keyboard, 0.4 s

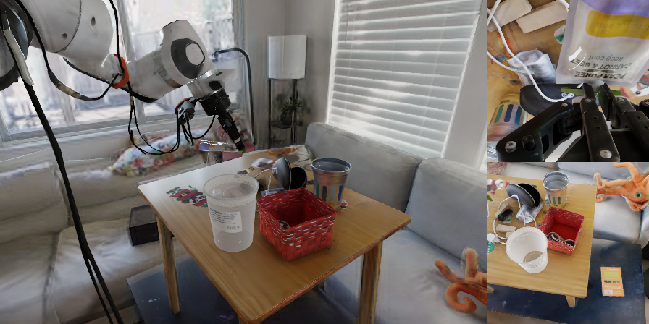R -20 274 797, 43 90 7, -20 2 98, 13. Camera 419, -1 38 92, 100 3 0

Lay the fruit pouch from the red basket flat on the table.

> a20 f29 w30 i1 l1 x13
